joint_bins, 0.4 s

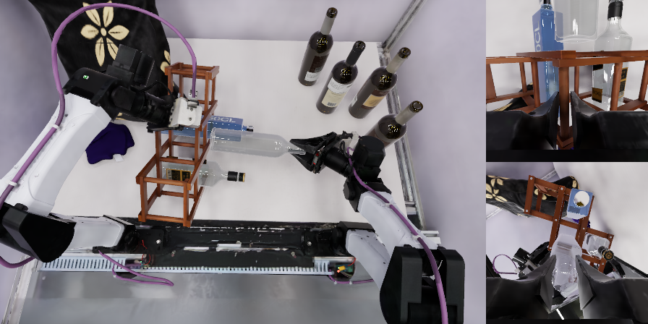R joints -3 61 14 19 -48 93, 253 -166 152, 62 72 -31, -50 6 -87, 28. L joints -20 85 82 -66 31 74, 281 138 219, 11 -59 -80, -97 11 -21, 12. Camera -32 -23 830, 33 0 -94, 1 -100 0

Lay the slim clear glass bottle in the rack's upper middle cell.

135 129 127 128 139 139 0 128 128 128 128 128 128 0
